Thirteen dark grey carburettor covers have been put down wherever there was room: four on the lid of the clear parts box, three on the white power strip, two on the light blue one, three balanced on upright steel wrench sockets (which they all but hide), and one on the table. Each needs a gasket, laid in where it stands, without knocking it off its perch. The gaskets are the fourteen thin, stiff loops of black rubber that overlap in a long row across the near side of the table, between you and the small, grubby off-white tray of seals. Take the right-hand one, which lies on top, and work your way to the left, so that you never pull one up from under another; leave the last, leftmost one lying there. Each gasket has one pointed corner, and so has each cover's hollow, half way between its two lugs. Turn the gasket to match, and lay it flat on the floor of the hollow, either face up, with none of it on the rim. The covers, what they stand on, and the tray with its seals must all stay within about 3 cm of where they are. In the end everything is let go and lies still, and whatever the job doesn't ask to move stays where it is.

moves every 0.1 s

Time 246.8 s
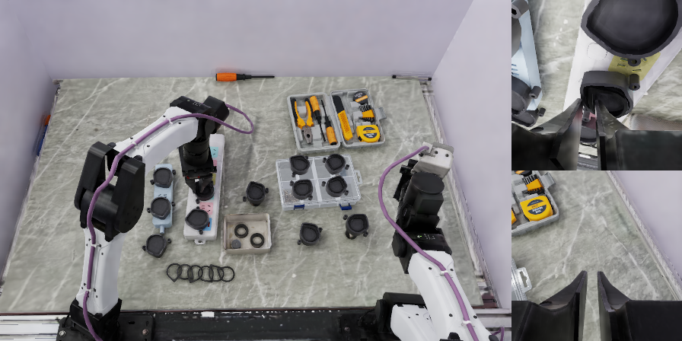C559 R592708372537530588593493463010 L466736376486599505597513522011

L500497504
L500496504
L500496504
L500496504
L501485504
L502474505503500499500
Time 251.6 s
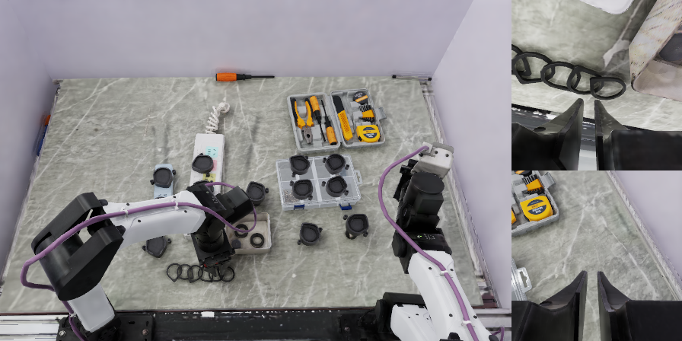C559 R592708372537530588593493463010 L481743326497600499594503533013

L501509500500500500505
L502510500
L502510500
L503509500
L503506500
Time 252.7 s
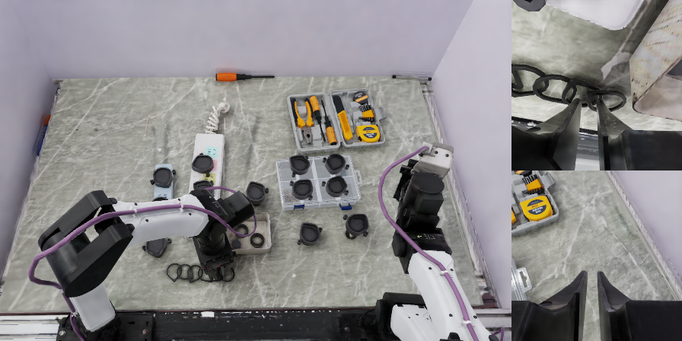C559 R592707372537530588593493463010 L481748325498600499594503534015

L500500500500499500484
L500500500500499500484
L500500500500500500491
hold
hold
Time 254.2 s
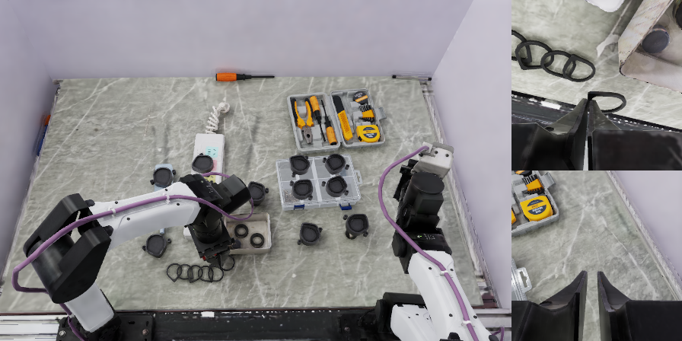C559 R592707372537530588593493463010 L481736330500600500590500544003

L472467540499479500498
L479478526499486500498
L483483524499486500498
L485486526499486499498
L484487531499482499498
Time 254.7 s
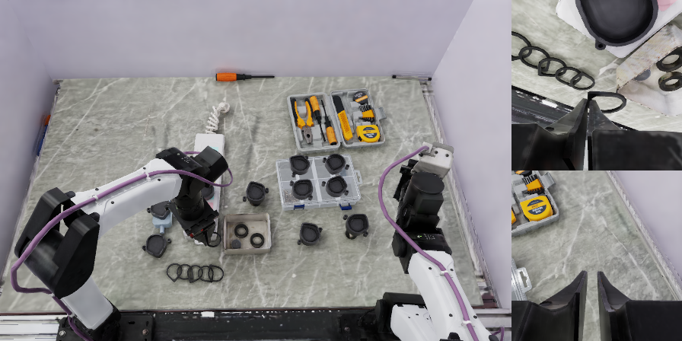C559 R592707372537530588593493463010 L473731341500600498579502561003

L481490535499480499498
L483492530499480500498
L486492525499481500498
L491491519499485499498
L492491518500487499498
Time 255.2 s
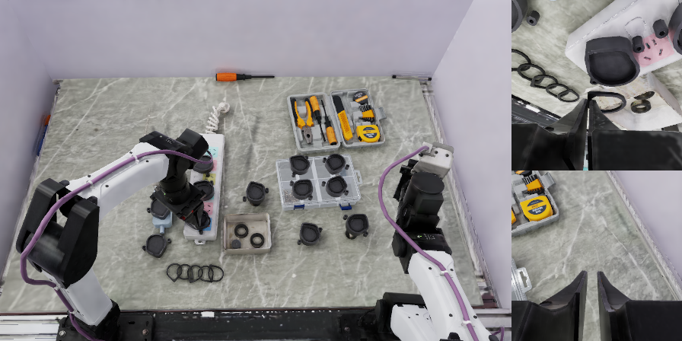C559 R592707372537530588593493463010 L467731350500600496565503576003

L493491516500489499498
L493491517500490500498
L495494514500493500498
L496497510500495500498
L497500506500497499498
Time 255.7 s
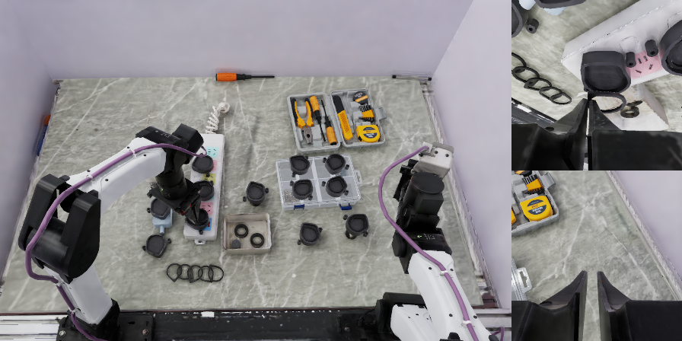C559 R592707372537530588593493463010 L465731353500600495559504581003

L498501506501497499498
L498503506501497499498
L497503505
L496503504
L496501503
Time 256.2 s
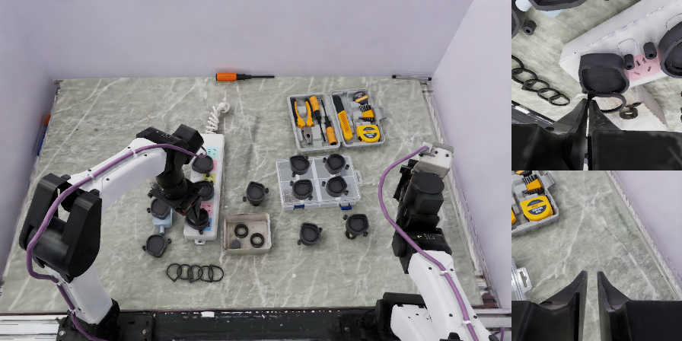C559 R592707372537530588593493463010 L466732354500600495559503581003

L496500503
L496500503
L496500503
L496500502
L498500501
hold
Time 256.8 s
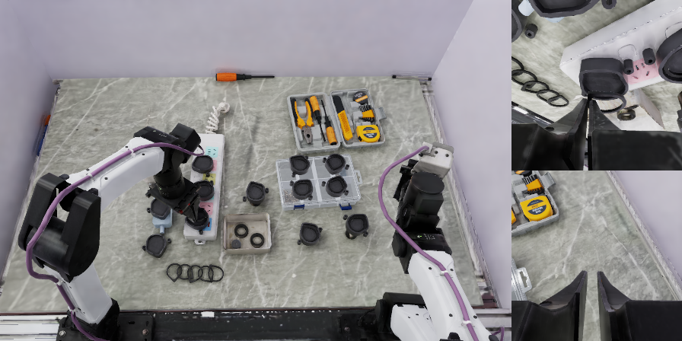C559 R592707372537530588593493463010 L465732354501600495557504582003

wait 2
L500503500499500501498
L499505500498500501498
L499508500497500502498
L499507501497500502498
L499504501
L500500502
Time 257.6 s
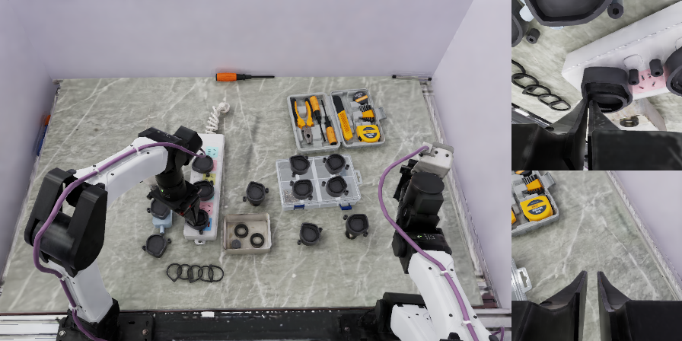C559 R592707372537530588593493463010 L464735354499600491556508582003

L501497503
L501497504
L501497504
L501497504
L501497504
L502497504
L502497504
L501498503
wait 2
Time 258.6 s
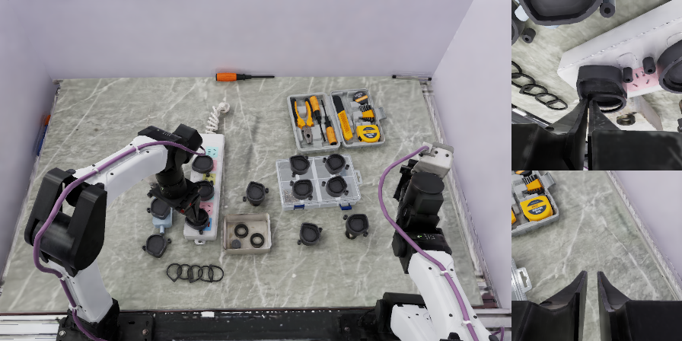C559 R592707372537530588593493463010 L465735355499600493556506582003

hold
L498500499
L497500498
L497500498
L498500498
L498501498
L499500498
L499500498
L499501498
L499501498
L499500498
L499500498
L499501498
L499500498
L499501498
L499500498
L499500498
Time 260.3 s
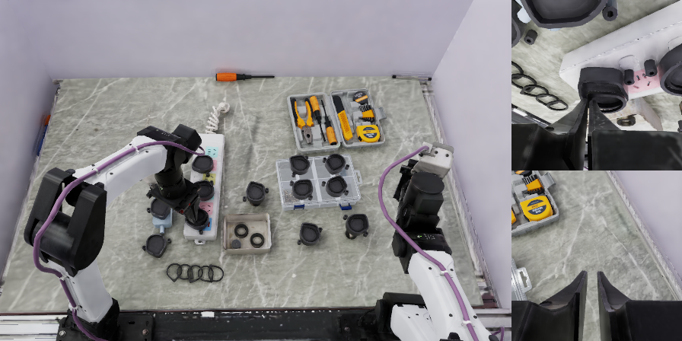C559 R592707372537530588593493463010 L464735355499600492556507583003

hold
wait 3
L500502499499501500498
L500505498
L500505498
L500504499
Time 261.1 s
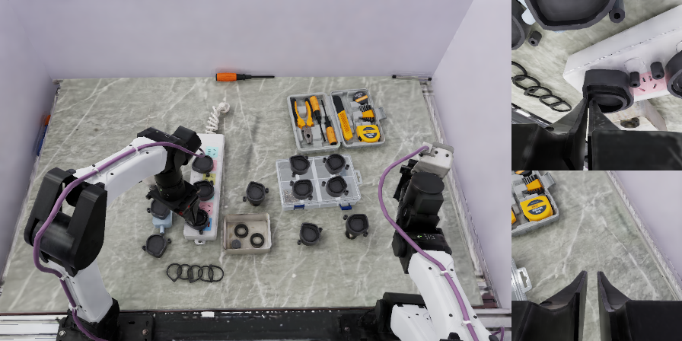C559 R592707372537530588593493463010 L464736353499600491557508582003

L501502501
L502502502
L502502502
L502502502
L502502502
L501502501
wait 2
L501501500499499500514
L501501500499499500507
L500501500499499500506
hold
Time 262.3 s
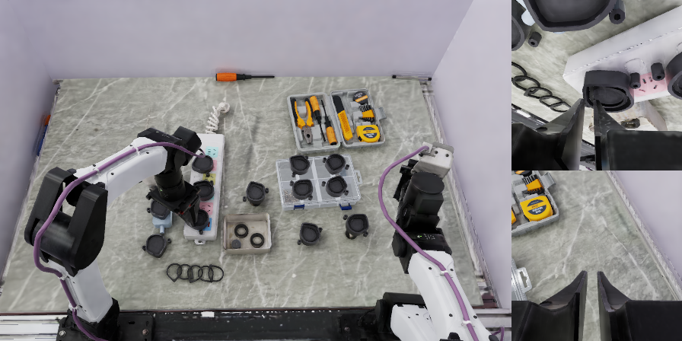C559 R592707372537530588593493463010 L464736354499600491557508582009

hold
hold
hold
L501488502
L501477502502500499500
L504475495502505499500
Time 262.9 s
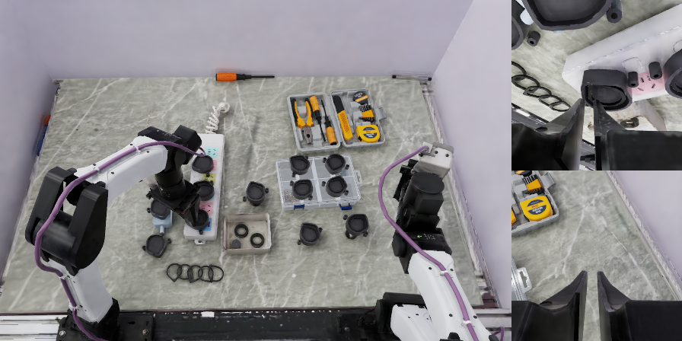C559 R592707372537530588593493463010 L464735354499600491557508582009

L507477486502510499500
L511480472502517499500
L514482463503523499500
L515486456503527499500
L512492454502528500500
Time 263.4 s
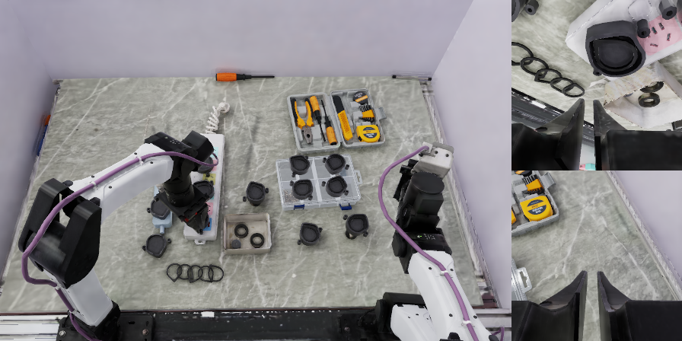C559 R592707372537530588593493463010 L469730346499600494572504569009

L509496458501528500500
L509499463502528500500
L507502468503528500500
L507504471504528499500
L506507477504528499500
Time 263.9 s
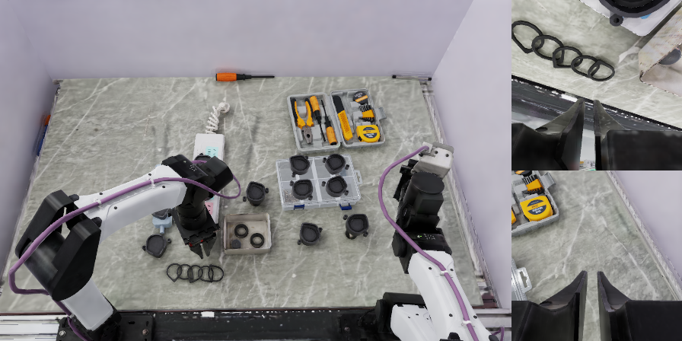C559 R592707372537530588593493463010 L473732331497600493590506543009

L506510483505528498500
L505512489505528498500
L504515493506529498500
L502511497505522499500
L501512499505519499500
